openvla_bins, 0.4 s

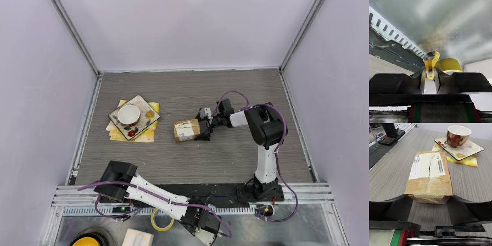R 51 37 1021, -95 27 12, -19 -88 44, 87. L -2 369 820, 1 51 86, -63 67 -39, 24. Camera 944, -3 -50 -86

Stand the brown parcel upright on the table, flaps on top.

128 128 128 128 127 130 255 129 128 128 127 128 128 0
